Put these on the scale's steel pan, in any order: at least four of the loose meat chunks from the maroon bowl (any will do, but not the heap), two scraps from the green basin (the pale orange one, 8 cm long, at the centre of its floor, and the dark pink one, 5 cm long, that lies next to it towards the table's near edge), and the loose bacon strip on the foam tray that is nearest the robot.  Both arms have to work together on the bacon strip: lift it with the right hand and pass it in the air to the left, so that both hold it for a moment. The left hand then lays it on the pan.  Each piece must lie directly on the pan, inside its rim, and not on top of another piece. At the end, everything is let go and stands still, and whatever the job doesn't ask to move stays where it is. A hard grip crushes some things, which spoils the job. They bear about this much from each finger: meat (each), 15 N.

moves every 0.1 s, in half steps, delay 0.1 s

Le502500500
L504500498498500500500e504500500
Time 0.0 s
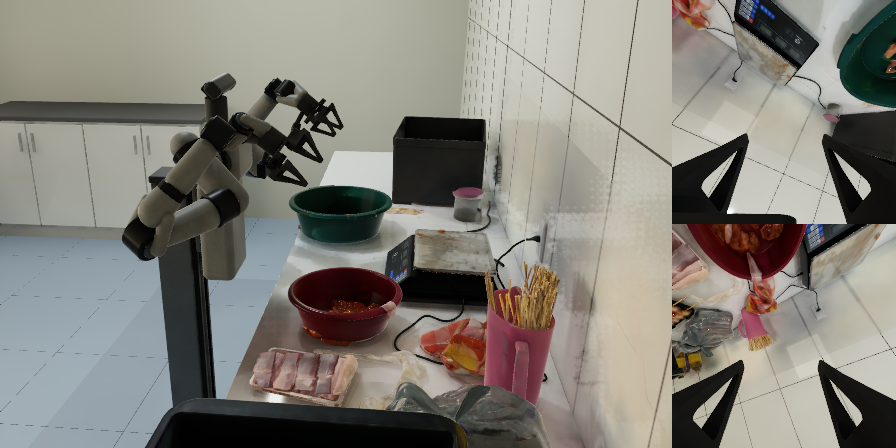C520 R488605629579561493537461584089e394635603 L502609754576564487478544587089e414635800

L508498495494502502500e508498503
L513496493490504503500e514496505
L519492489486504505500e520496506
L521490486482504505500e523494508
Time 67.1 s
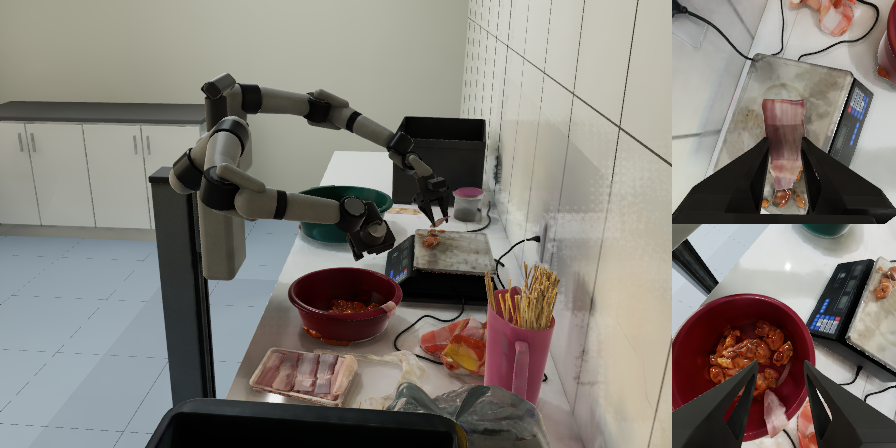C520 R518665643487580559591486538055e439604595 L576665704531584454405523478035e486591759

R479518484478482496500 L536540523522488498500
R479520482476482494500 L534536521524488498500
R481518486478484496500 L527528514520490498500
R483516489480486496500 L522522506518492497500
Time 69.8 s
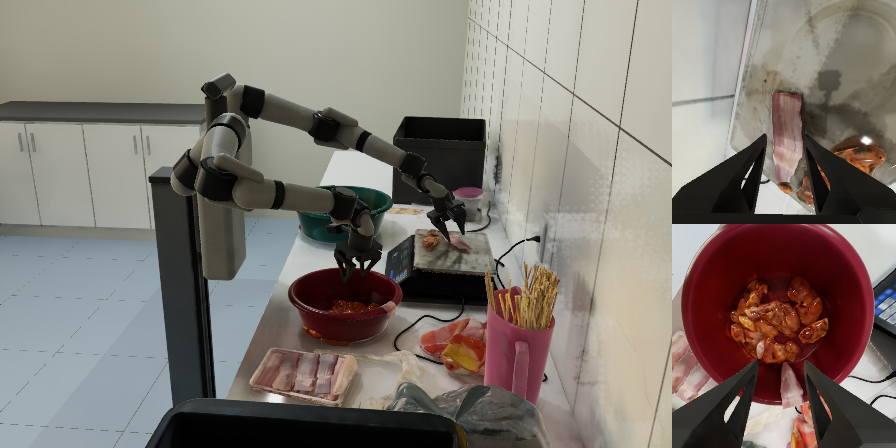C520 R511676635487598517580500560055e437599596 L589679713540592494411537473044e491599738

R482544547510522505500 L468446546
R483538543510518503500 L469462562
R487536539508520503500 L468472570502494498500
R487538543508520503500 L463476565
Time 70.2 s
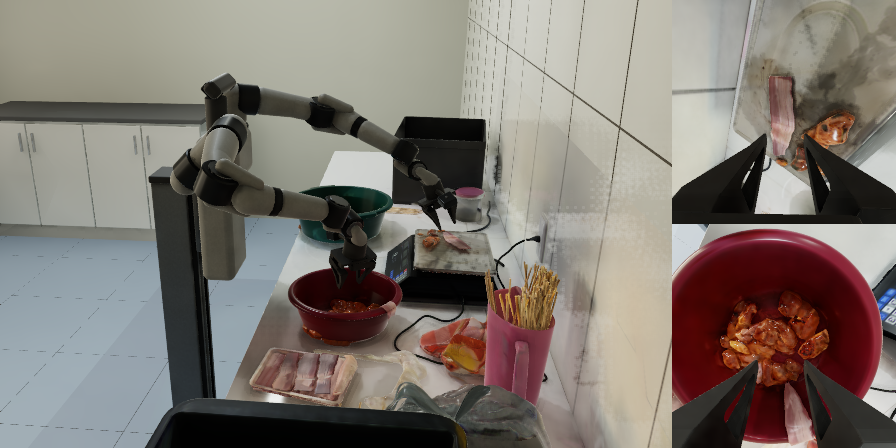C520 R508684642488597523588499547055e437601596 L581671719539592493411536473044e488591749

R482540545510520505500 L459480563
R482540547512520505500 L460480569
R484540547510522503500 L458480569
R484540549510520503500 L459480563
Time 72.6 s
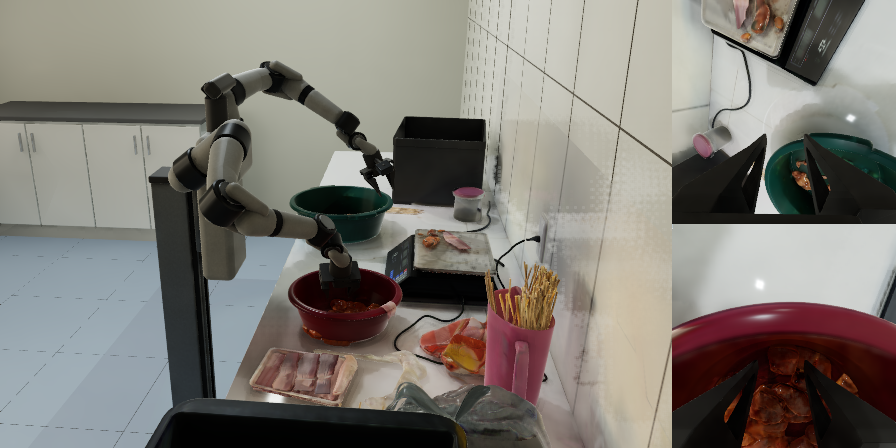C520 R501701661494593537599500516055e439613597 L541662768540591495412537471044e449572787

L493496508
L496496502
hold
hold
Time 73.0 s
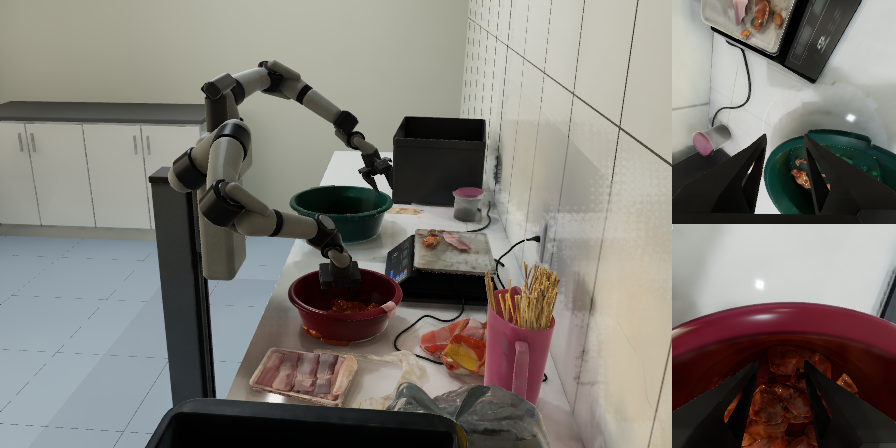C520 R501701661494593537599500516055e439613597 L540661769540591495412537471044e447572788

hold
hold
hold
hold
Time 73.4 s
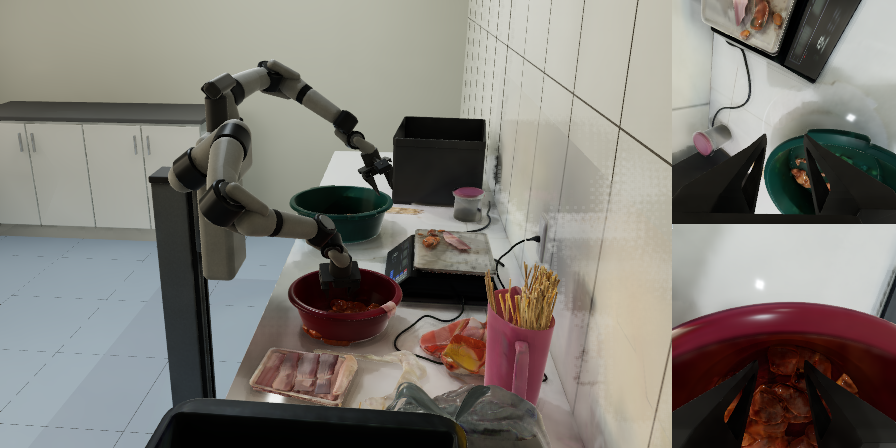C520 R501701661494593537599500516055e439613597 L540661769540591495412537471044e447572788

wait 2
R500506500
R500512500500496500500
R500514500
R498516498500494500500
R498516500
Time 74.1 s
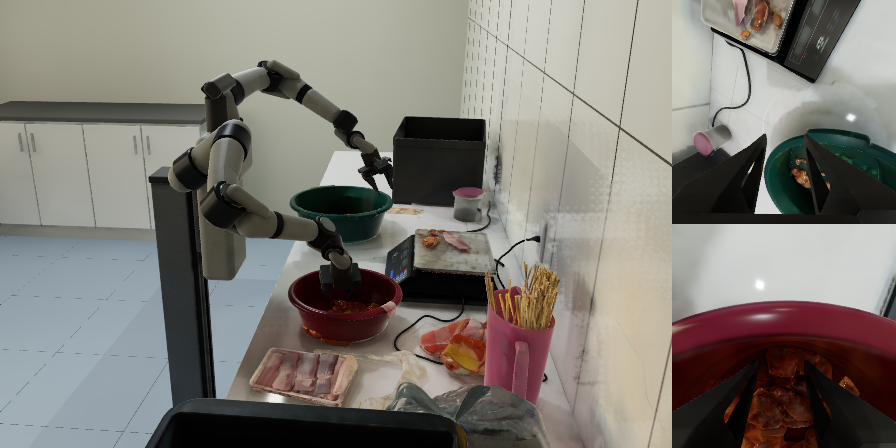C520 R501703661494592538599500516055e439614597 L540661769540591495412537471044e447571788

R498516498
R498514500
R498516498
R498516498
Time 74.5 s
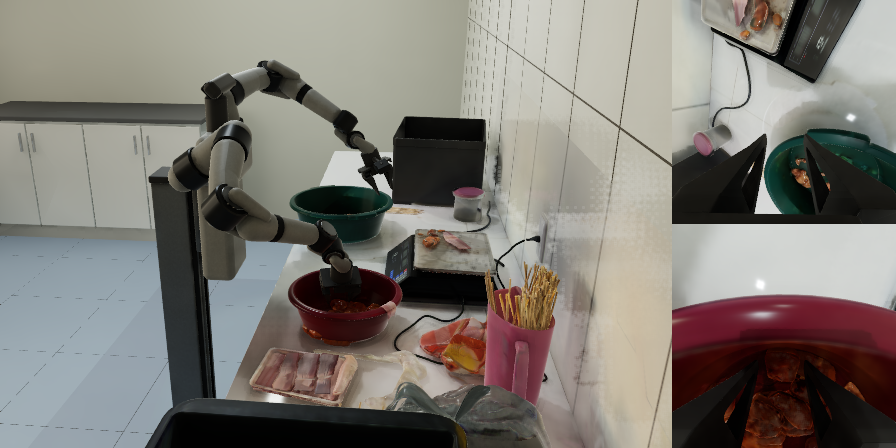C520 R501705661493592538598500517055e440615597 L540661769540591495412537471044e447571788

R498514498
R500512500
R500512500
R500512498
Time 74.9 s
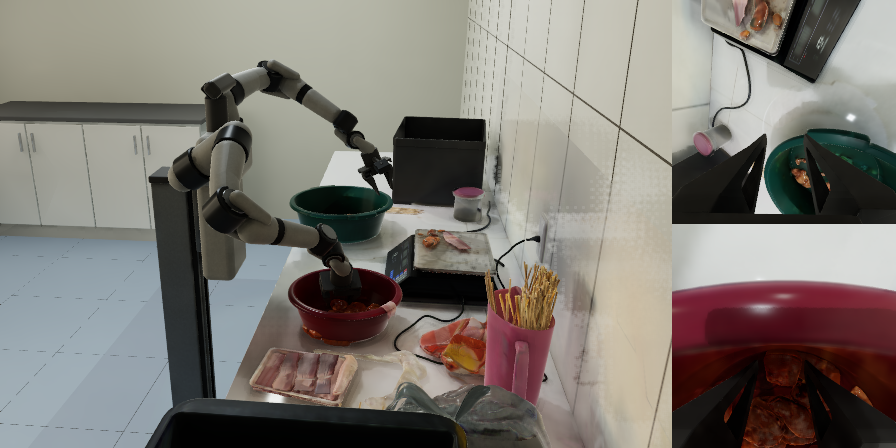C520 R501708661493592538598500517055e440617597 L540661769540591495412537471044e447571788

R500512498
R500500500
R500500500
hold
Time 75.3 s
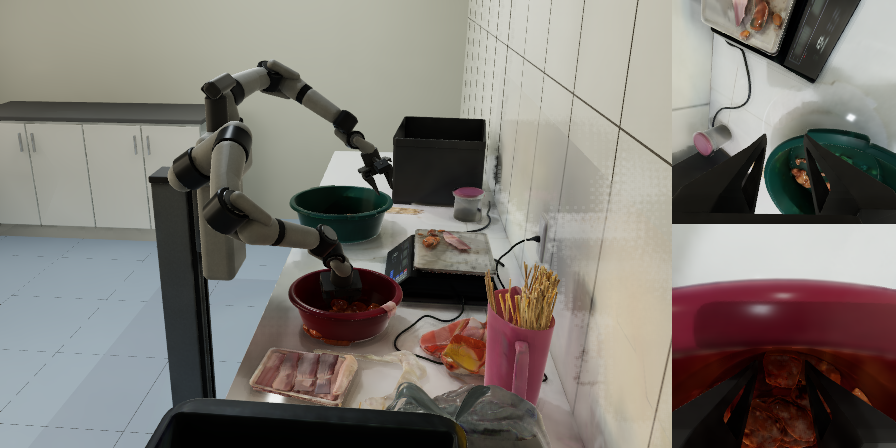C520 R501708661493592538598500518055e440617598 L540661769540591495412537471044e447571788

hold
R500500498
R500498498
R500498498500500500495
R498498498500500500495
R500498500500500500494
R500498500500500500494
R500498500500500500494
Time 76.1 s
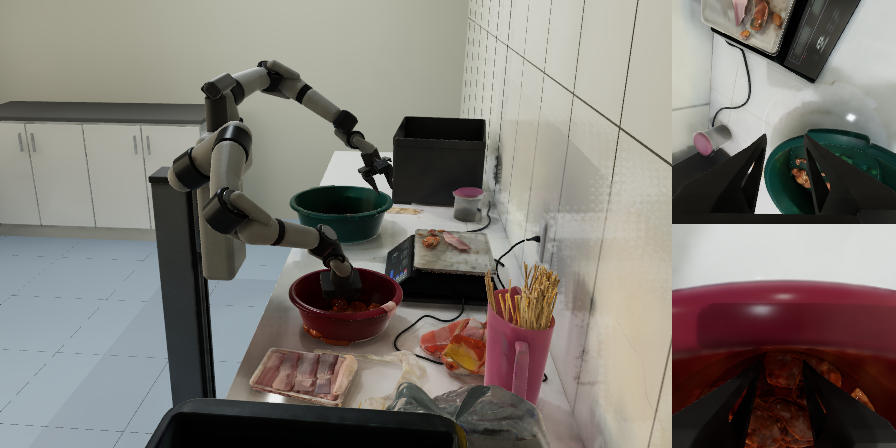C520 R501708661493592538598500518048e440617598 L540661769540591495412537471044e447571788

R500500500500500500494
R500500498500500500494
R500500498500500500494
R498500500500500500495
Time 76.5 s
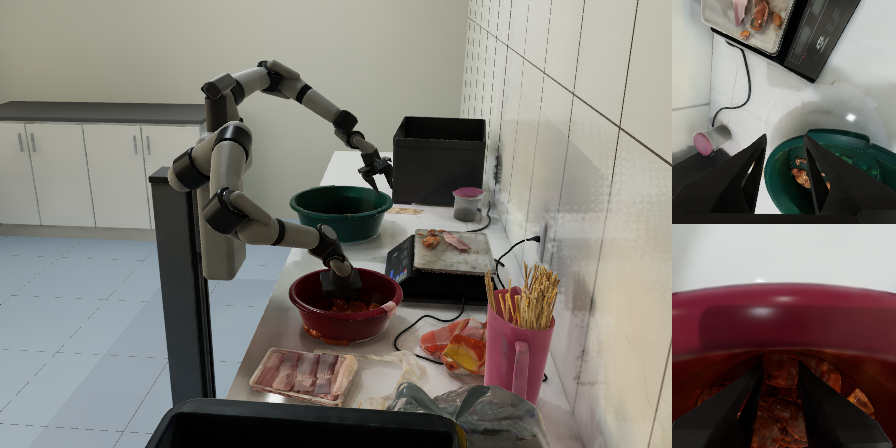C520 R501708662493592538598500518039e440617598 L540661769540591495412537471044e447571788

hold
hold
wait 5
R502474498
R502448496
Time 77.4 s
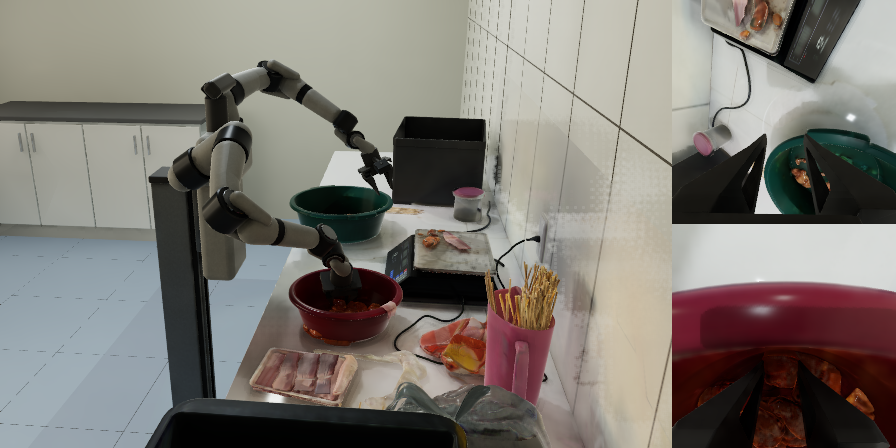C520 R501708661493592538598500518038e440617597 L540661769540591495412537471044e447571788

R507412487
R508392477
R533384483
R551388494
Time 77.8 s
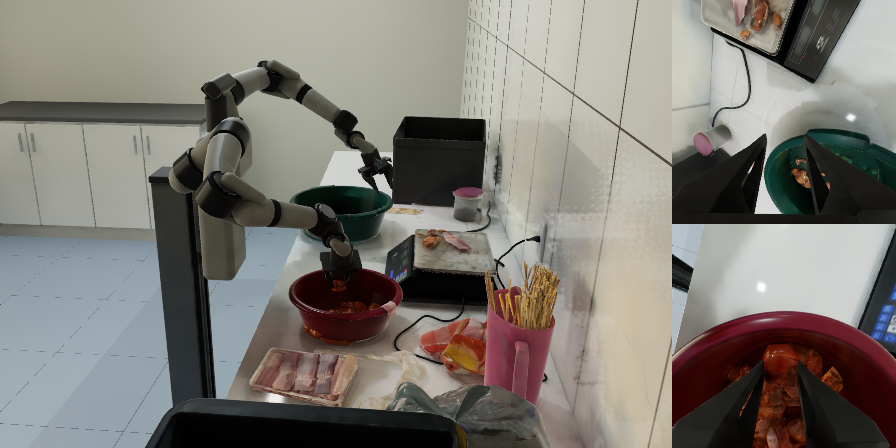C520 R502690660493592539598500518038e438607596 L540661769540591495412537471044e447571788

R539432509
R523470512
R509496509
R508498503
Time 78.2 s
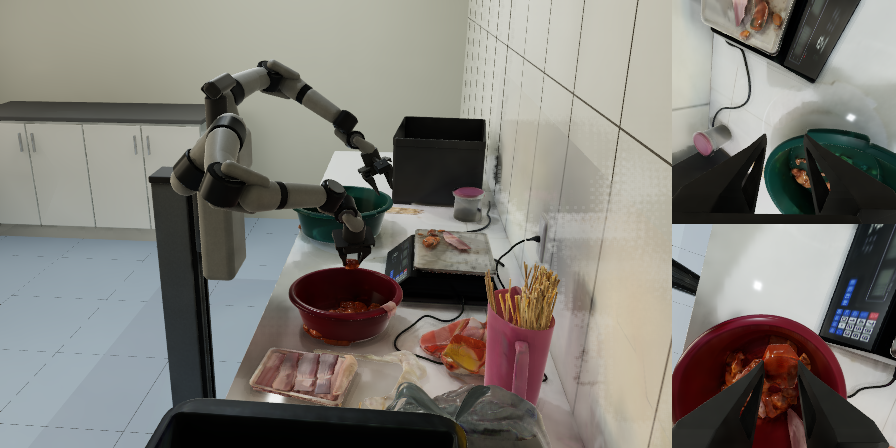C520 R510677661495592538598498519038e440602597 L540661769540591495412537471044e447571788

R508496505
R510494505
R512490503
R510492501
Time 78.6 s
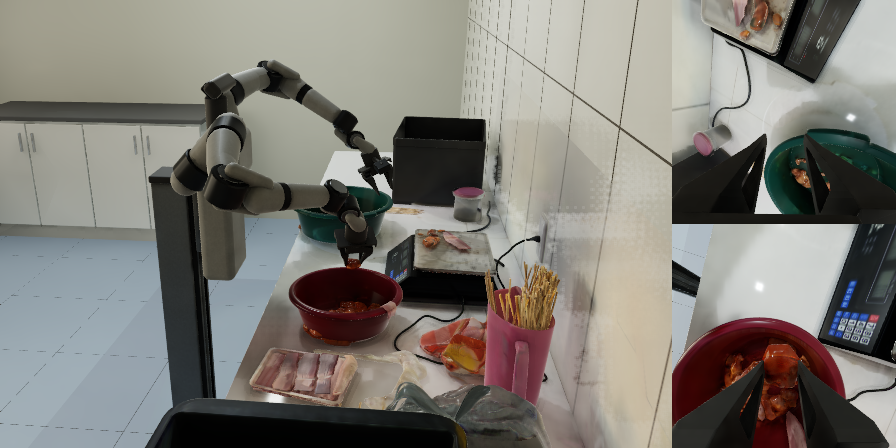C520 R511678662494592538598499519038e441604597 L540661769540591495412537471044e447571788

R506496498
hold
hold
R500496498
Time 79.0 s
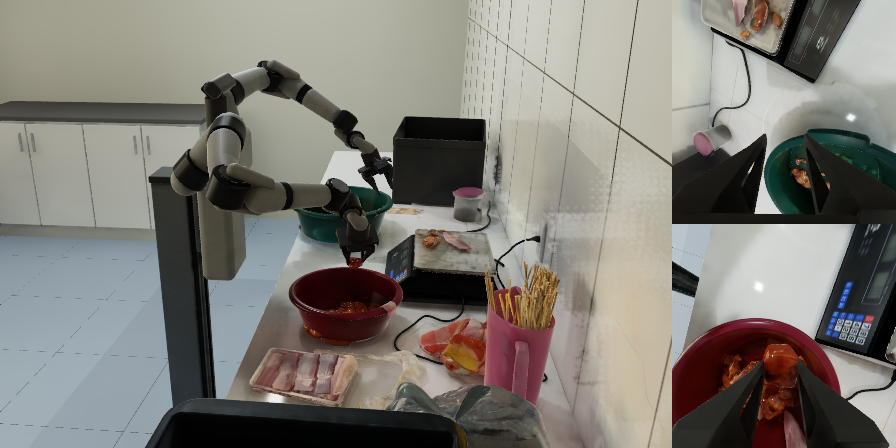C520 R512677663494592538598499519038e442604597 L540661769540591495412537471044e447571788

R500496498
hold
hold
hold
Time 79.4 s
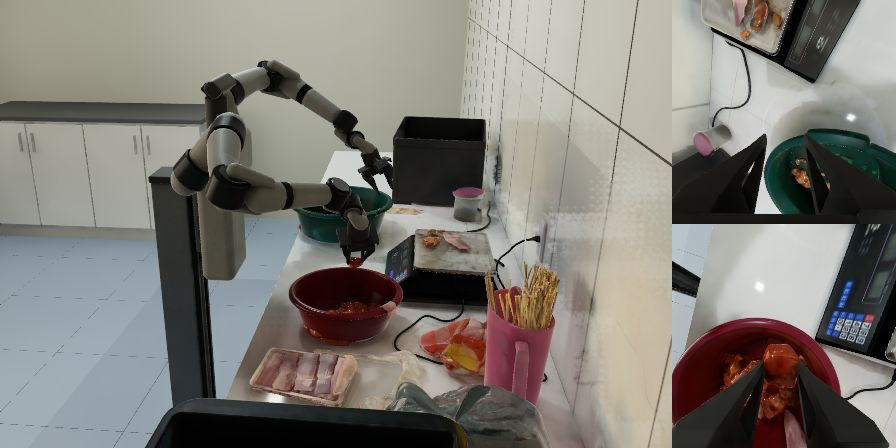C520 R512676662493592538598500519038e443604598 L540661769540591495412537471044e447571788

hold
R523494512
R546490528
R561488541
R563490543
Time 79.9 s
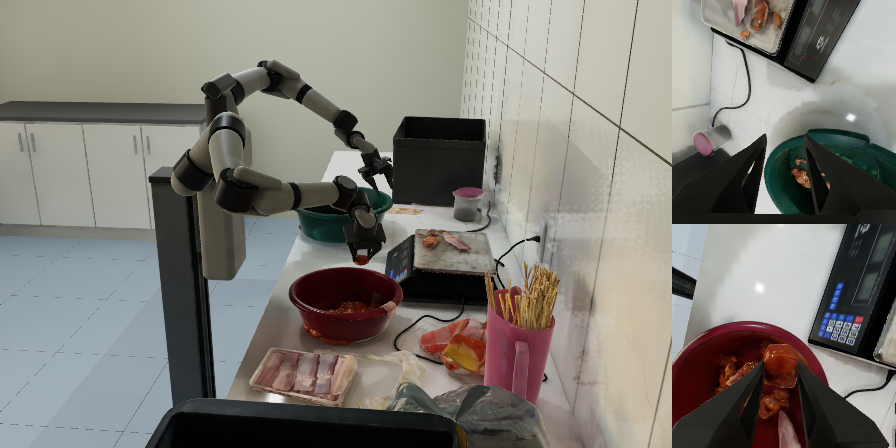C520 R516676664492592538598501517038e446606599 L540661769540591495412537471044e447571788

R563492541
R542492529
R542496531
R554498532
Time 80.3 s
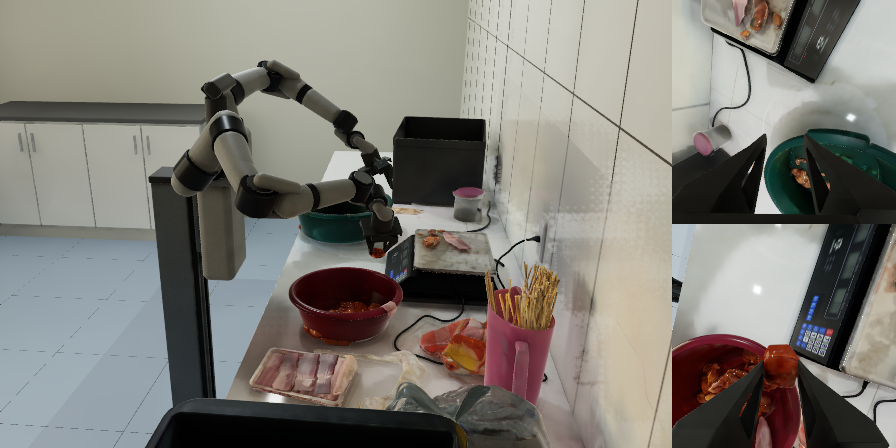C520 R528674672492592538598501518038e457612606 L540661769540591495412537471044e447571788

R565496541
R542494533
R542498531
R554500532
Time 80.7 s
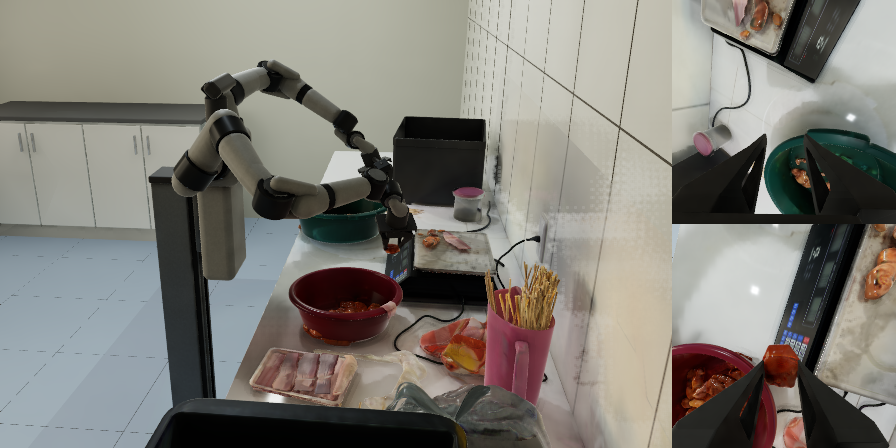C520 R539674678493592538598501518038e466615614 L540661769540591495412537471044e447571788

R565498541
R539494537
R539500535
R553506534
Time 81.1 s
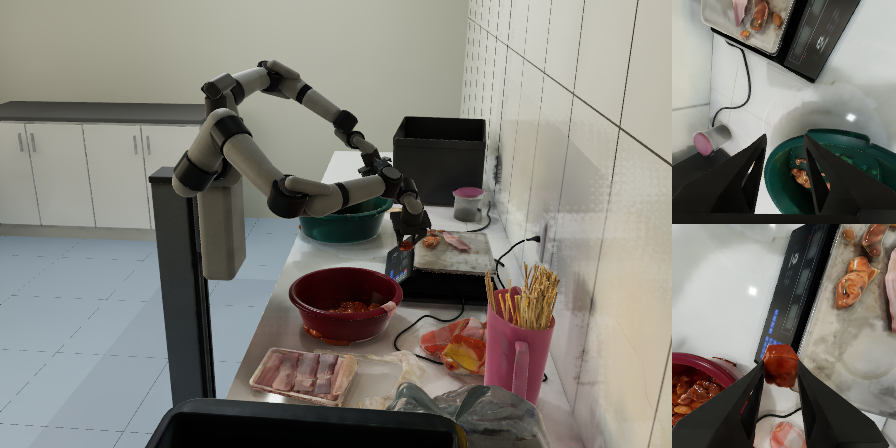C520 R549674684493592538599501517038e473617623 L540661769540591495412537471044e447571788

R563506543e544490578
R537500539e530484556
R536500533
R536512527
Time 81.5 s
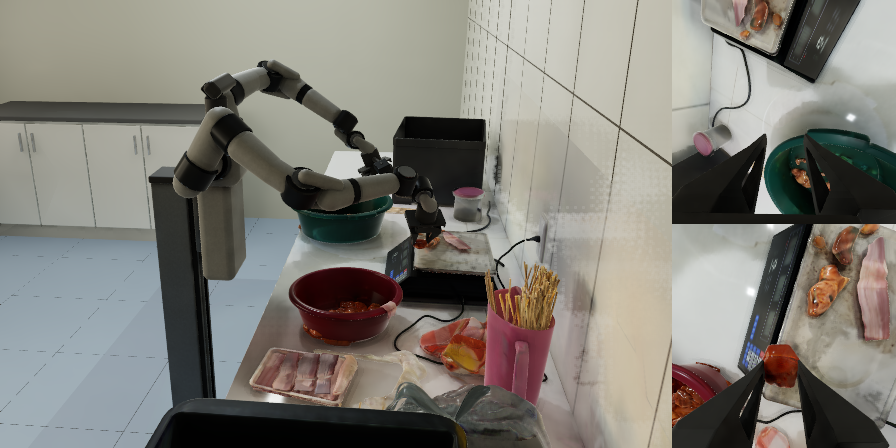C520 R558674689493592538599501516038e479616633 L540661769540591495412537471044e447571788

R534518527
R524512528
R518512523
R515508517
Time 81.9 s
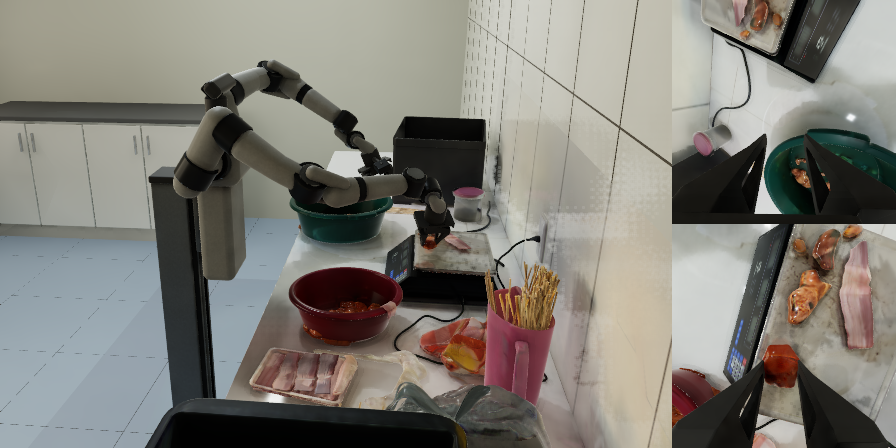C520 R566677694494592538599500517038e484615644 L540661769540591495412537471044e447571788

R507512511e508488531
R504514506e506490523
R508512505
R507512509
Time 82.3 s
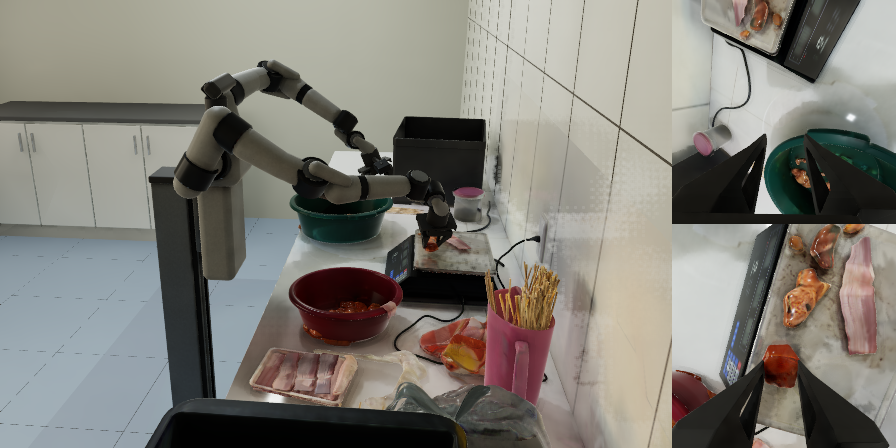C520 R567679695492592538598502517038e485614650 L540661769540591495412537471044e447571788

R510514507
R508512505
R504510502500498498511
R502506502500498498511
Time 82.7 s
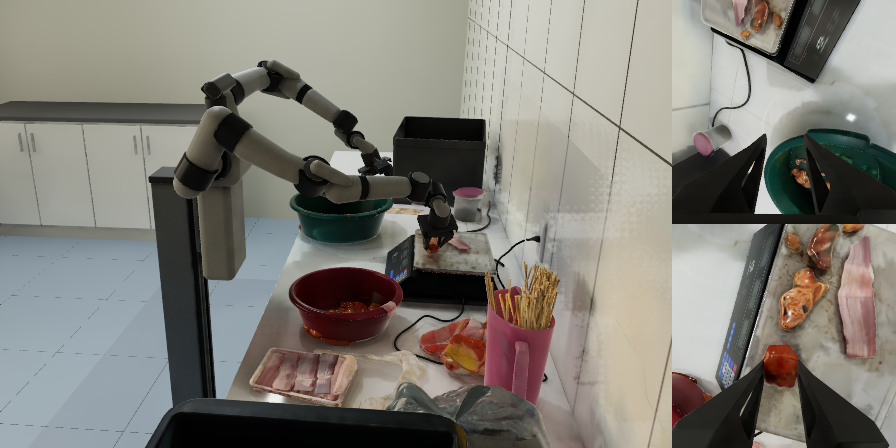C520 R568680696492592538598501518039e486614653 L540661769540591495412537471044e447571788

R502506500500500498507
R500506500
R502506500
R502504500
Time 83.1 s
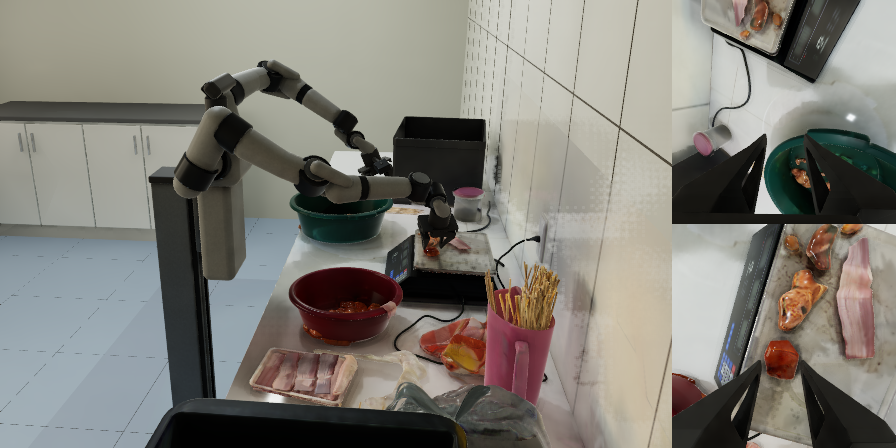C520 R568680696492592538598501518047e486614653 L540661769540591495412537471044e447571788

hold
hold
hold
hold
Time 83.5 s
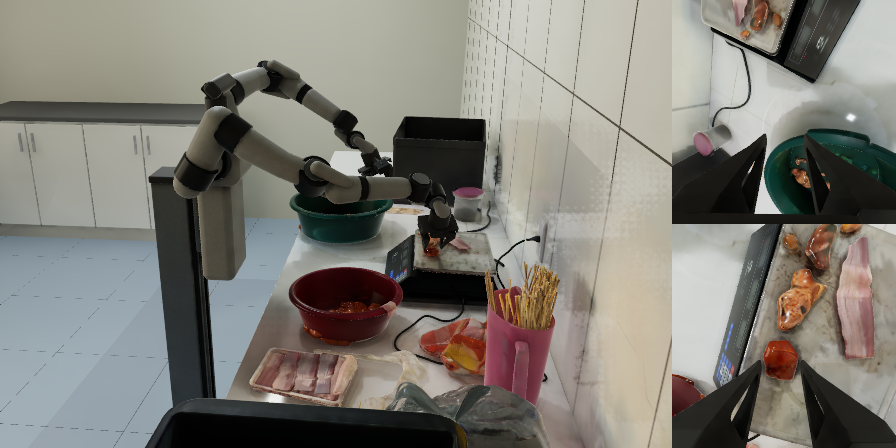C520 R568681696493592538598500517047e486614653 L540661769540591495412537471044e447571788

R498482500500498500500
R498464498
R481460480500482500500
R463464463500468502500
R448482446500470504479
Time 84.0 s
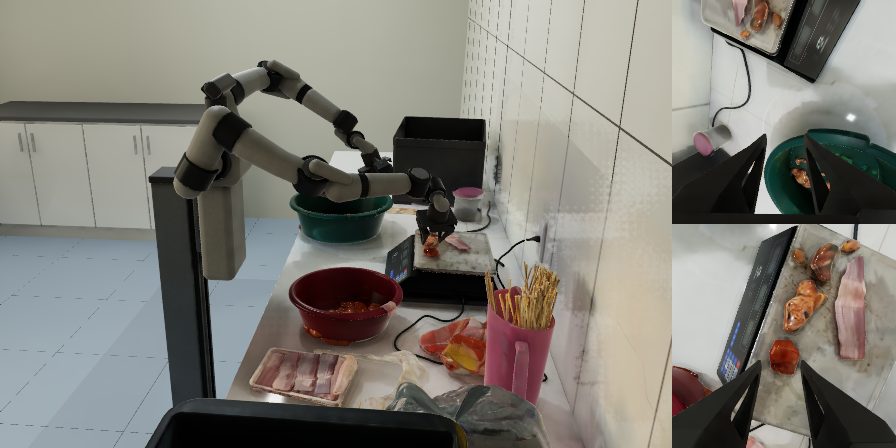C520 R566675695491592538596499526047e485613648 L540661769540591495412537471044e447571788

R445492439500476504479
R444494441500478504489e475476436
R444496443498482504500e472468442
R446492444498484500500
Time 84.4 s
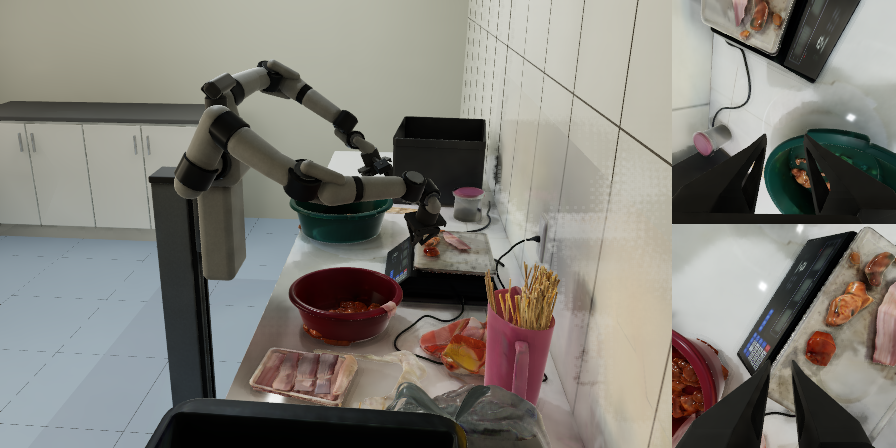C520 R554675685481591536590502544025e480611635 L540661769540591495412537471044e447571788

R452482448502484498500
R473488464500492500500
R467498463498488502500
R451496462500478502500e478474470
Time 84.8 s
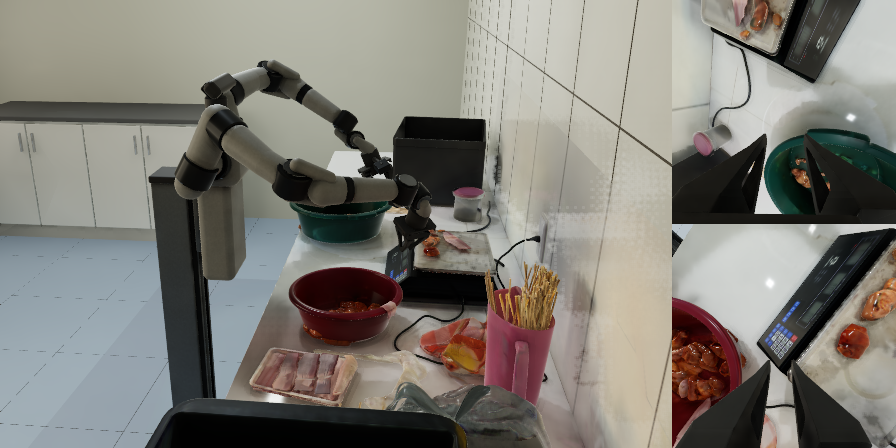C520 R546674677478591534586501552025e475608625 L540661769540591495412537471044e447571788

R440496449500474502500e473470466
R446494442500478502500
R446492446502476502500
R442494447500474502500
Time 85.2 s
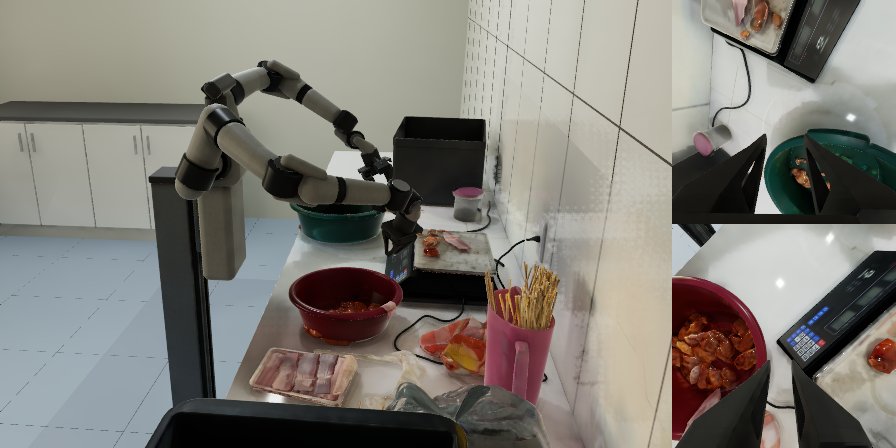C520 R535674668472591531575500566025e470604619 L540661769540591495412537471044e447571788

R440498445498476504500e472472476
R440498445498476504500e473468482
R446494446500476502500
R450492446500476500500
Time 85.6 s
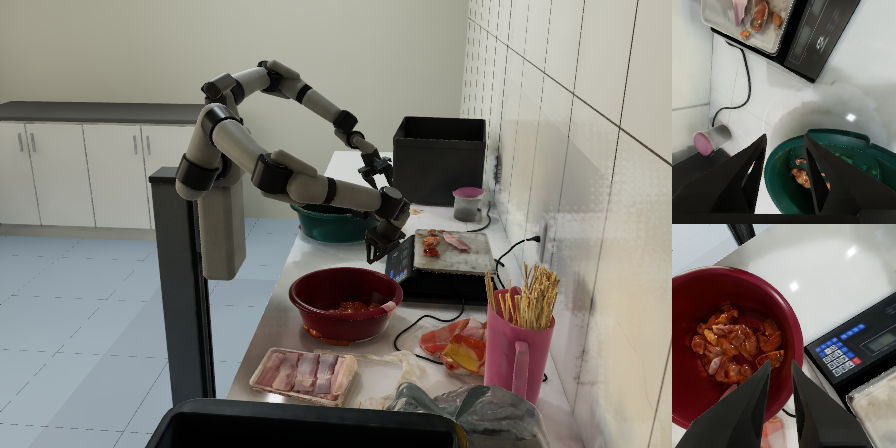C520 R523675658465590526562502579025e464601614 L540661769540591495412537471044e447571788

R444498447500474502500
R444504449498476502500
R446514448498474502500e484480495
R444522447498472504500e492482501
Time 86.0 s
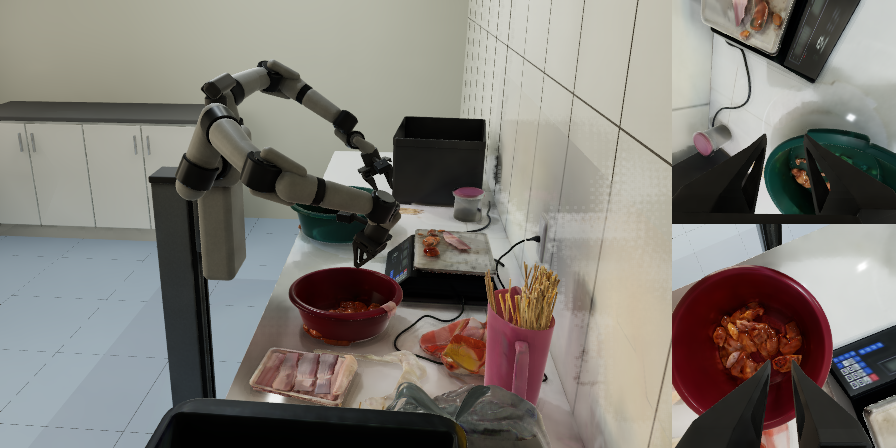C520 R512674649461590521547500588025e459599610 L540661769540591495412537471044e447571788

R459516457500478502500
R469516465502478498500
R461530457500474498500
R463534461500478502500e502502502
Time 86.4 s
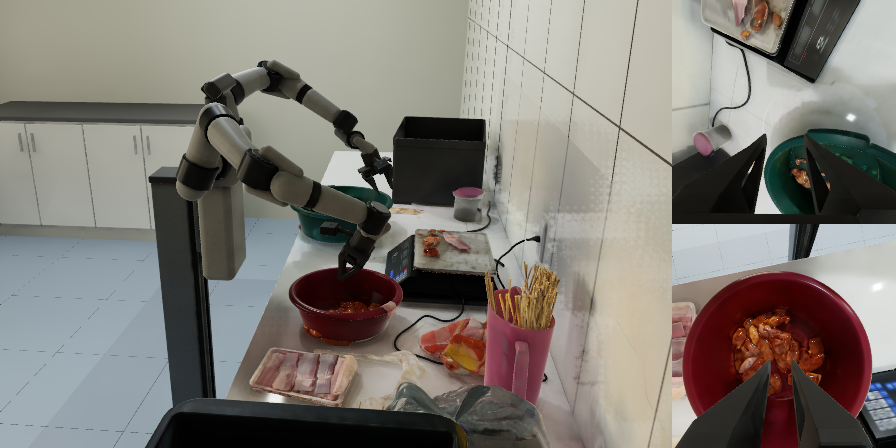C520 R503679641456589513529501596025e458598609 L540661769540591495412537471044e447571788

R466540467500478502500e508508507
R470544470500474500500
R474542478502476500500
R481528488502488502500
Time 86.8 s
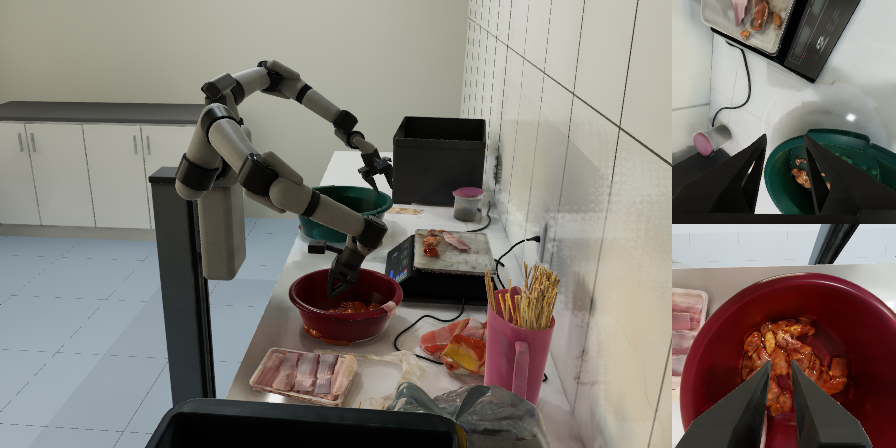C520 R496687634454589506514501599025e458600609 L540661769540591495412537471044e447571788

R487524491502490500500
R491524489500488498500
R487528489500490500500
R487524491502490502500
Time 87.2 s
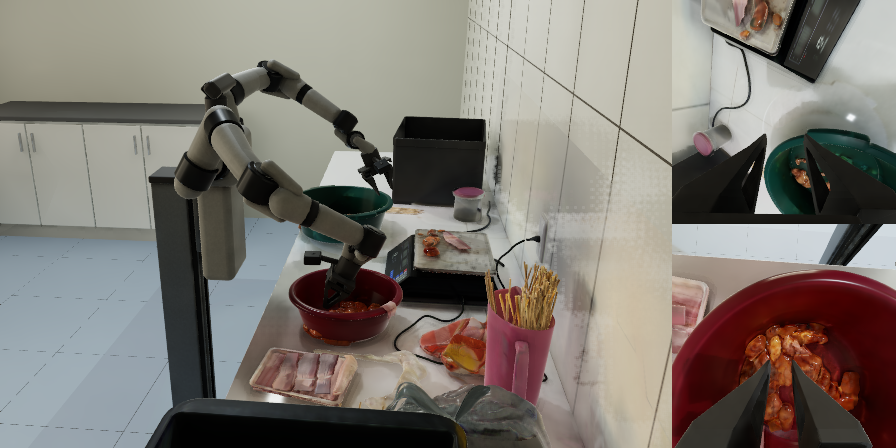C520 R493694631453588502504500600025e458605608 L540661769540591495412537471044e447571788

R492516493502492500500
R496512494
R496512494500496500500
R494512496500494500500
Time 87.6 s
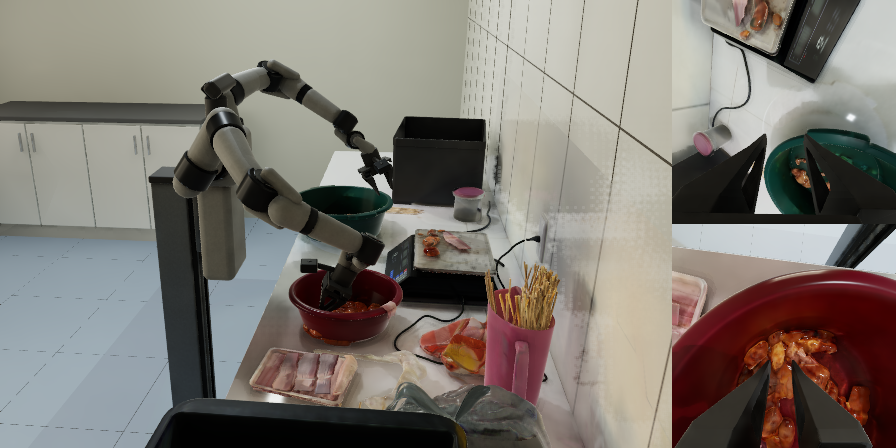C520 R491697630453588500499500600025e458609607 L540661769540591495412537471044e447571788

R496512496500494500500
R496512496500494500500
R500506498
hold
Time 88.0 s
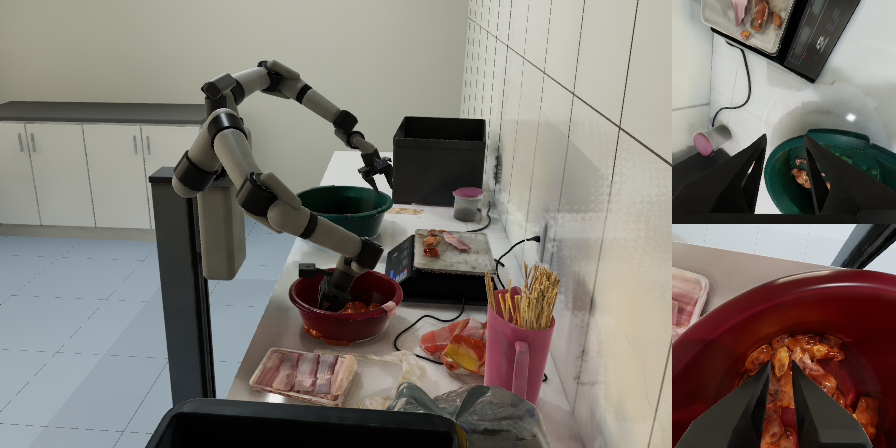C520 R489700628452588498496500600025e457611607 L540661769540591495412537471044e447571788

hold
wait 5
R502506498500502500500
R502510498500504500500
R500514500500506500500
